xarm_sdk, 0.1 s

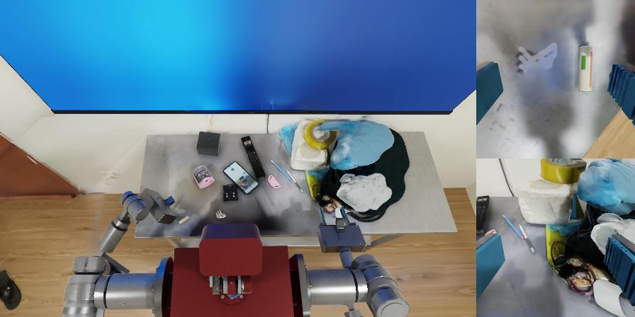R 280 -384 188, 92 1 -38, 0 -100 0, 74. L 330 245 64, 12 -35 -93, -76 -63 13, 74. Camera -36 -6 1311, 44 -2 -90, -2 -100 1
right.set_servo_cartesian([279.7, -384.2, 187.7, -179.4, -67.5, -0.4])
right.set_gripper_position(850)
left.set_servo_cartesian([329.7, 244.8, 63.8, 171.8, -19.9, -47.6])
left.set_gripper_position(850)

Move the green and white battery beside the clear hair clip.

right.set_servo_cartesian([279.7, -384.1, 187.6, -179.4, -67.5, -0.4])
left.set_servo_cartesian([312.3, 239.1, 69.0, 170.2, -14.6, -48.3])
